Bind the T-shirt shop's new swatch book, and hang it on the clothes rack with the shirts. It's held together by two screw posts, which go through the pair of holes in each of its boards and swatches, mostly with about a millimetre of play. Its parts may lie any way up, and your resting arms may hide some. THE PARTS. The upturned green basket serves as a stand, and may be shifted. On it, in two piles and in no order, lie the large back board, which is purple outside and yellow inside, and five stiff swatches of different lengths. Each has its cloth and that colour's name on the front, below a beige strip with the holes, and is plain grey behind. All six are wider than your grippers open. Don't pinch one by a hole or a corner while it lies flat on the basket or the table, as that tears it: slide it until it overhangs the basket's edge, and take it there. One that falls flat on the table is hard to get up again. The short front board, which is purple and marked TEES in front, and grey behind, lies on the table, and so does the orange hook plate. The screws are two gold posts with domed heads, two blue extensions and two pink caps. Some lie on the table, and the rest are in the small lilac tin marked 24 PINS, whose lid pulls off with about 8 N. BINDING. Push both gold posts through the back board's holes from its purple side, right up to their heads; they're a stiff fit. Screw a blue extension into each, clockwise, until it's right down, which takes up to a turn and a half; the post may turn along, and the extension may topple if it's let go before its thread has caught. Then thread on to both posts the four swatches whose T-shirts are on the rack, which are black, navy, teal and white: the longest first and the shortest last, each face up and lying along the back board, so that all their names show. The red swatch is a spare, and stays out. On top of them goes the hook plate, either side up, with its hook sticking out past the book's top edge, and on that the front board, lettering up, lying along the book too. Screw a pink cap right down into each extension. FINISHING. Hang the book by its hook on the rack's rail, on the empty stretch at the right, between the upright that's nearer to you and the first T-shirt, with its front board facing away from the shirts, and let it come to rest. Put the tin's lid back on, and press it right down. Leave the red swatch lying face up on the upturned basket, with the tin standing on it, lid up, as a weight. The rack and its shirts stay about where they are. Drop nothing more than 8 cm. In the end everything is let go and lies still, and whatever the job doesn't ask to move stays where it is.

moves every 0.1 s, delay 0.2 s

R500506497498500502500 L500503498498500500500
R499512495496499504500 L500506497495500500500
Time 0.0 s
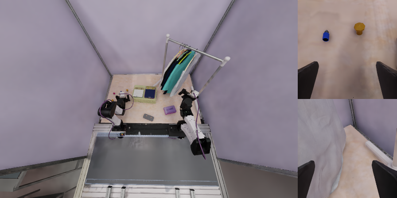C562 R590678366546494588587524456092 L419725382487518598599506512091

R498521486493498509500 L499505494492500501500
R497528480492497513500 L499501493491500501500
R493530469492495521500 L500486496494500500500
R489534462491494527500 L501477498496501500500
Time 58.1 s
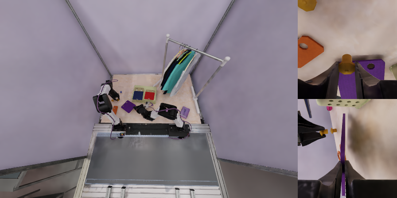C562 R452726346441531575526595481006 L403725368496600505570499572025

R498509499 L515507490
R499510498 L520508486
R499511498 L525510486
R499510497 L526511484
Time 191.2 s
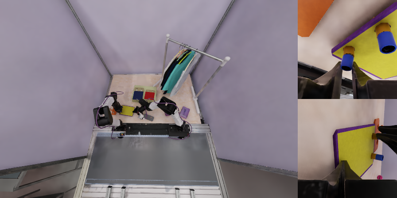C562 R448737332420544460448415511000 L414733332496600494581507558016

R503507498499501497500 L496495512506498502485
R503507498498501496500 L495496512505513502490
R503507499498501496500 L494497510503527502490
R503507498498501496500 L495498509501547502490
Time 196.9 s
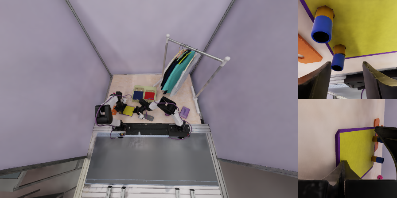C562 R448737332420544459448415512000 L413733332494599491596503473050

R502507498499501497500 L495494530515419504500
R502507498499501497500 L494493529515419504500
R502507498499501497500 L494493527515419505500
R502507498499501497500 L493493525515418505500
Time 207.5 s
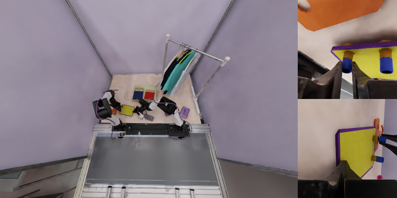C562 R448737332420544459448415512000 L411732337502598478552517584016

R502507498499501496500 L501499501500474505490
R502507498499501497500 L501499500501468506490
R502507498499501497500 L501499500501465506490
R502507498499501497500 L501499499502464507490
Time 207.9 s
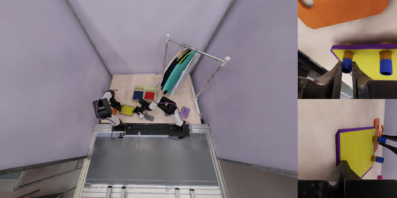C562 R448737332420544459448415512000 L411732337501597477543520588016

R502507498499501497500 L501499497502463507490
R503507498499501496500 L501500496503463507490
R503507498499501496500 L500501496503463507490
R502507498499501497500 L500502496503463506490
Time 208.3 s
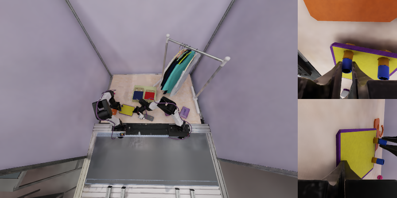C562 R448737332420544459448415511000 L411731338501598479515521597016

R502507498499501497500 L500502496504464506490
R503507498499501496500 L500503496504465506490
R502507498499501497500 L500502497505466506490
R502507498499501497500 L499502497505467506490
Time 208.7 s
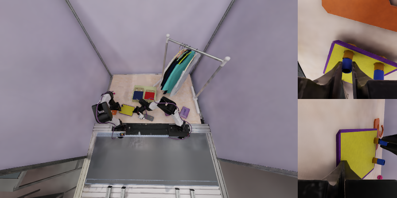C562 R448737332420544459448415511000 L412731337501598482485518597016

R502507498499501497500 L499503497505468505490
R503507498499501496500 L499504498506470505490
R502507498499501496500 L498504499508474505490
R503507498499501496500 L498503500509477505490
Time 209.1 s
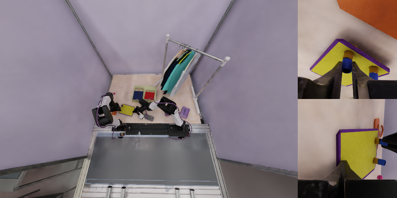C562 R448737332420544459448415511000 L412730337499599486459513590016

R503507498499501497500 L499503500510483504490
R503507498499501496500 L499503499511487504490
R502507498499501496500 L499504498509491504490
R503507498499501496500 L499504497508493503490
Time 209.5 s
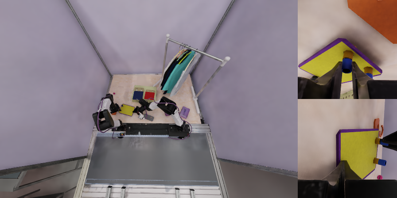C562 R448737332420544459448415511000 L412730336498600493444504583016

R503507498499501496500 L499504498505495502490
R503507498499501496500 L498505498503496501490
R502507498499501496500 L498505498502496501490
R502507498499501497500 L499506498501497501490
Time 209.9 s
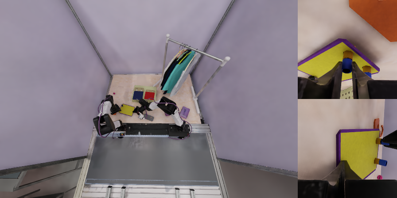C562 R448737332420544459448415511000 L412729336495600500441497580016

R502507498499501496500 L499506498501497501490
R502507498499501496500 L499506498501497501490
R502507498499501496500 L499504498501497501490
R502507498499501496500 L499503498
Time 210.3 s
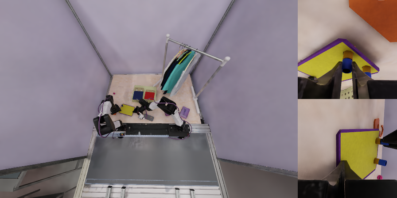C562 R448737332420544459448415511000 L412730336495600500440497580016

R503507498499501496500 L499502498
R502507498499501496500 L499501498
R502507498499501497500 L499501498
R502507498499501497500
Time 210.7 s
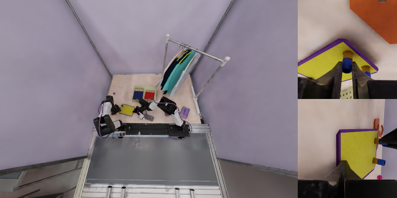C562 R448737332420544459448415511000 L412730336495600502438495579016

R502507498499501496500
R502507498499501496500
R502507498499501497500
R502507498499501497500 L499501499499500499490
R502507498499501497500 L499502500
R502507498499501496500 L499503501498501498490
R502507498499501496500 L498503502497501498490
R502507498499501497500 L498503503497512498490
R502507498499501497500 L498501504497524499490
R502507498499501497500 L498499504497536500490
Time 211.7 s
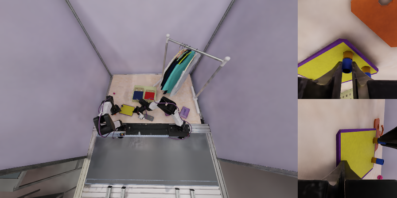C562 R448737332420544459448415512000 L412732336495600499438498579016

R502507498499501497500 L497499505497542500490
R502507498499501497500 L497499504497546500490
R502507498499501497500 L497499504497548500490
R502507498499501497500 L498499504497549501490
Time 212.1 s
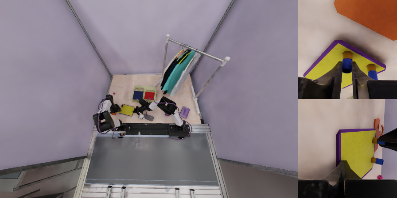C562 R448737332420544459448415512000 L411732337495600498463500593016

R502507498499501497500 L498499505497550501490
R502507498499501497500 L498499505497550502490
R502507498499501497500 L498499505497551502490
R502507498499501497500 L498499505497551502490
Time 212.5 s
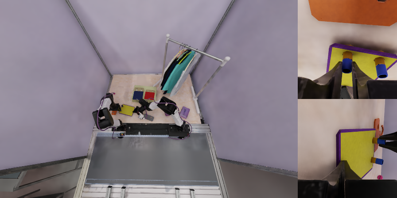C562 R448737332420544459448415512000 L411732337495600498506502600016

R502507498499501497500 L498499505496550501490
R502507498499501497500 L499499505496550501490
R502507498499501497500 L499499505496550501490
R502507498499501497500 L500499505497550501490
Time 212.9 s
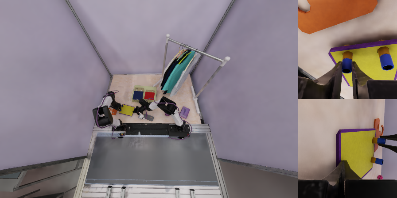C562 R448737332420544459448415512000 L411732338493600498549505587016

R502507498499501497500 L500499505497549501490
R502507498499501497500 L501499504497543501490
R502507498499501497500 L501499504497538501490
R502507498499501497500 L501499503497526500490
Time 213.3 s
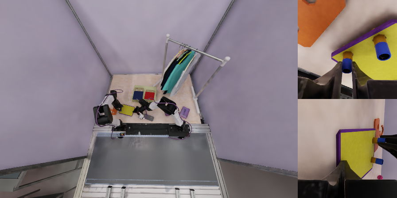C562 R448737332420544459448415512000 L412732339491600500582507556016

R502507498499501497500 L500499503498516500490
R502507498499501497500 L499499503498508499490
R502507498499501497500 L499499503499505500490
R502507498499501497500 L499499503499504500490
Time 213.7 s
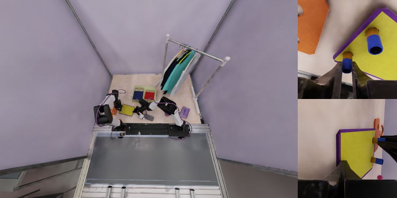C562 R448737332420544459448415512000 L412732339491600500593509535016

R502507498499501497500 L500499503499503500490
R502507498499501497500 L499499503
R502507498499501497500 L499499503
R502507498499501497500 L499499502
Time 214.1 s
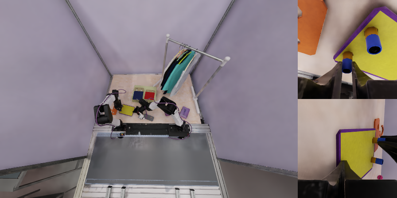C562 R448737332420544459448415512000 L412732339491600500594509533016

R502507498499501497500 L499499502
R502507498499501497500 L499499502
R502507498499501497500 L499499502
R502507498499501497500 L499499502
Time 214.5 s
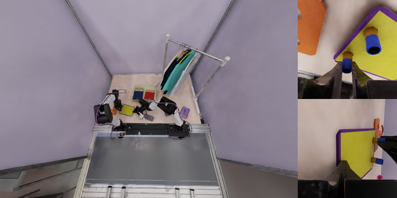C562 R448737332420544459448415512000 L412732339491600499595508532016

R502507498499501497500 L500497502
R502507498499501497500 L500495502
R502507498499501497500 L500495502
R502507498499501497500 L500495502
R502507498499501497500 L500496502
R502507498499501497500 L500496502
R502507498499501497500 L499497502
R502507498499501497500 L499497502
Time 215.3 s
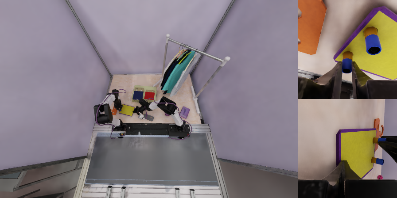C562 R448737332420544459448415512000 L412732339491600499595509531016

R502507498499501497500 L499498502
R502507498499501497500 L499498502
R502507498499501497500 L499499502
R502507498499501497500 L499499502
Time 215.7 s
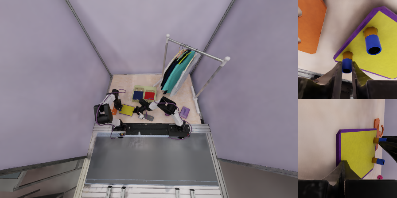C562 R448737332420544459448415512000 L412731339492600498595509531016

R502507498499501497500 L499499502
R502507498499501497500 L499499502
R502507498499501497500 L499499502
R502507498499501497500
R502507498499501497500
R502507498499501497500
R502507498499501497500
R502507498499501497500 L500501501
R502507498499501497500 L499502501
R502507498499501497500 L499503501500506500490
R502507498499501497500 L499503501499513500490
R502507498499501497500 L500503501499520501490
R502507498499501497500 L500503501499525501490
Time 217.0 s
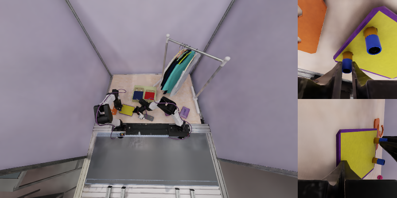C562 R448737332420544459448415511000 L412731339492600499595508530016

R502507498499501497500 L500504501498527501490
R502507498499501497500 L500504500498527501490
R502507498499501497500 L501504500499526501490
R502507498499501496500 L501504500499524501490
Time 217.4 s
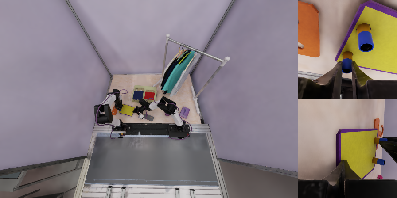C562 R448737332420544459448415511000 L412731339491600499599509511016

R502507498499501497500 L500505499499517500521
R503507498499501496500 L500506498499511500521
R503507498499501496500 L499507498499506500519
R502507498499501497500 L502507496498504499500
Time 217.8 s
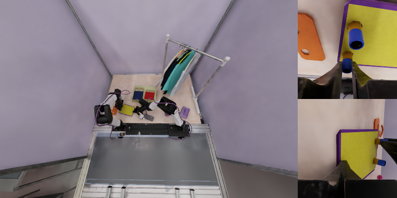C562 R448737332420544460448415511000 L412730340490600501599510491025

R502507498499501497500 L504507495498503498500
R502507498499501497500 L505507495498502497500
R502507498499501497500 L505507494498502497500
R502507498499501497500 L505507494498501497500
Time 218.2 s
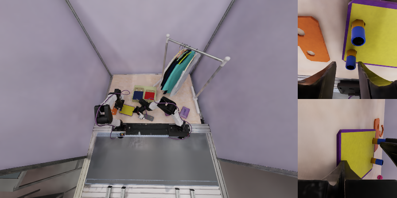C562 R448737332420544460448415511000 L411730341488599502599512488035

R502507498499501497500 L505506494498501497500
R502507498499501497500 L504504497
R502507498499501497500 L503502499
R502507498499501497500 L502501499
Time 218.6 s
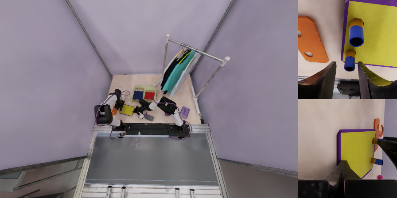C562 R448737332420544460448415511000 L412732339489599501599511487035

R502507498499501497500
R502507498499501497500
R502507498499501497500
R502507498499501497500
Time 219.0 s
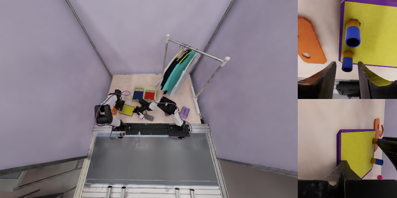C562 R448737332420544460448415511000 L412732339491600501599509486035

R502507498499501497500
R502507498499501497500
R502507498499501497500
R502507498499501497500
R505504497497501495500 L500494494497499500500
R507502495496501493500 L501488488494499500500
R504485498498501495500 L502478490494500497534
R500468500499501497500 L504467496495501494534
R498461509504510498540 L505464508498497484524
R491452519511516502540 L505467513499493475500
R488445525518525506540 L500473516499485467500
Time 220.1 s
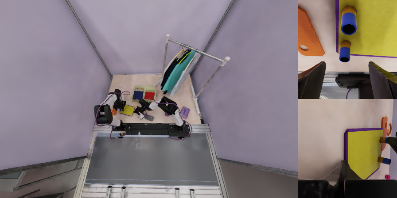C562 R451738331423549460442420515003 L413728337494600496599506485069

R490449528520531508513 L499477520500481462500
R490444532522538514509 L498480522503476462500
R490439537523543518500 L498479524506472463500
R492433541523549524500 L501482518506476471500
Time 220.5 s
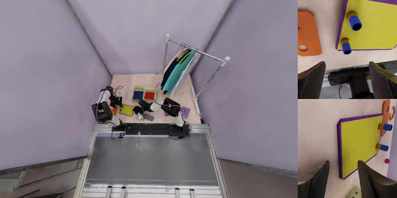C562 R452734334421558481439423518048 L411721343521598499598479503069

R494427544522554529500 L503485515505480478500
R497424545520557536500 L506488511503488486500
R498421543519559542500 L505489509502492491500
R495418539518558549500 L503491507501495493500
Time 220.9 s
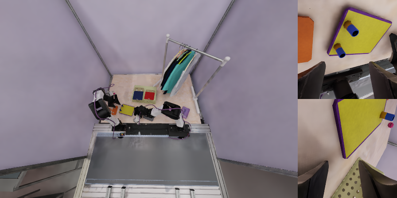C562 R456735339423559525447419526049 L409718347543590511587456523069

R495417535517557554500 L501493505500496495500
R493416534515554558500 L500493505500496496500
R493415532514552560500 L500493504500497496500
R491414526513545560500 L500494504500497497500
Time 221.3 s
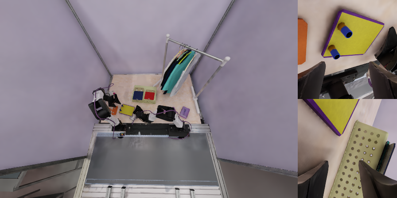C562 R460734348442540571474408531050 L410718348546588513584452525069

R490415520512539560500 L500496502
R489421513510528553500 L501498501
R489430508509519547500
R488437503507511539500
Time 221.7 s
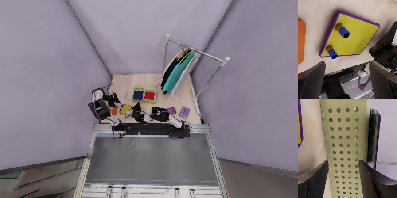C562 R462728356470517594511403521050 L410716349548587514582450527069

R485442501507505534500
R483444500506502531500
R481445500506500530500
R479446500506499529500
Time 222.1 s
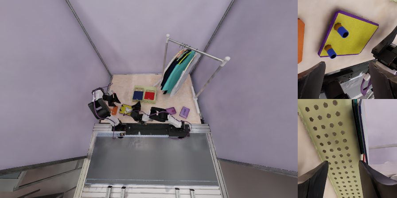C562 R464725358482511598524404515050 L410716349548586514582450528069

R479446500506498529500
R481449500506498528500
R486457499505498524500
R491464499504498519500
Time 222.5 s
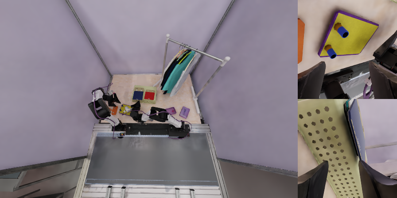C562 R462721358482508598531406513050 L410716349548586514582450528069

R494469500504498516500
R496475501503499513500
R497483501502499510500
R498492501502499505500
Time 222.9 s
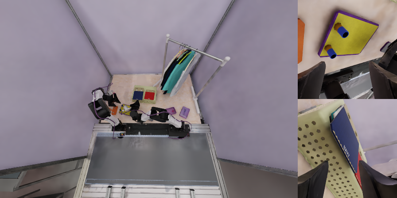C562 R459714358481503598542410511050 L410716349548586514582450528069

R499498501
hold
R499503500
R500505500
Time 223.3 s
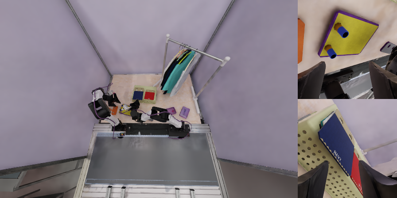C562 R459710358481500598549413509050 L410716349548586514582450528069

R500505500
R500506500
R500505500
R500505500
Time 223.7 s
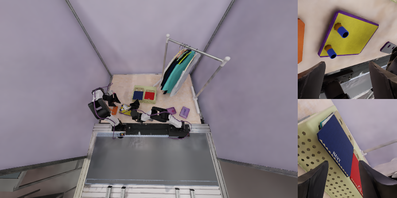C562 R459710358480499598549413509050 L410716349548586514582450528069

R500505500
R500505500
R500506501501501492500
R500506502503501485500
R498510503505501476493
R498513504506502471493
R497516505507502468492
R498516505507502468500
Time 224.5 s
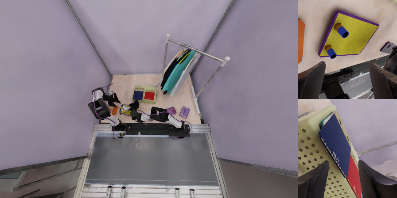C562 R458711358480499598537407507046 L410716349548586514582450528069

R499512508506502473500
R500509510505501478500
R501504515504501486500
R502502518503501493500
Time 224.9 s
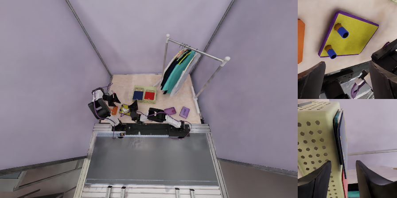C562 R457716358480500598508400501041 L410716349548586514582450527069

R503502519502502497500
R503503518
R502503512
R501504508
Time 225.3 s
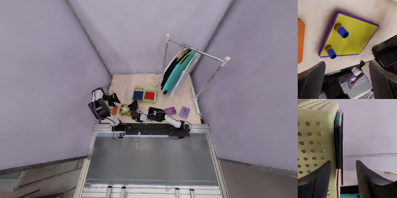C562 R457716362481499598499400499041 L410716349548586514582450527069

R500504504500500500484
R500504503500500500484
R501503503500500500474
R501502503500500500485
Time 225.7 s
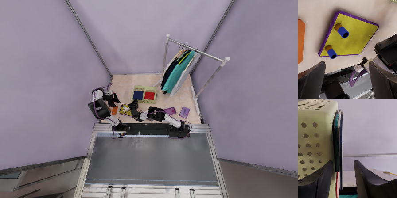C562 R457716364481499598498400499031 L410716349548586514582450527069

R501501503500501500480
R502501503500501500490
R502501503
R502501503
